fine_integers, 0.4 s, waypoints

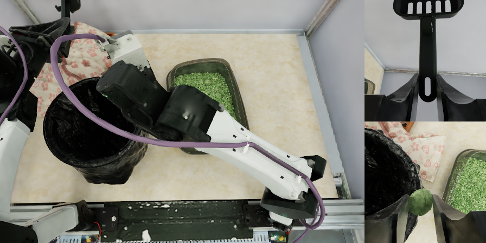R 295 100 319, 75 36 -56, 45 -89 3, 31. L 447 271 370, 97 -26 -2, 3 4 100, 21. Camera 39 3 789, 35 -2 -94, -2 -100 1
29468,9979,31891,-25436,-6187,-13572,3104,44723,27064,37045,13063,10561,9662,2141

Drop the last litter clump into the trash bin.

30048,10726,31648,-25235,-6083,-13738,0,44733,27076,37042,13062,10560,9667,0
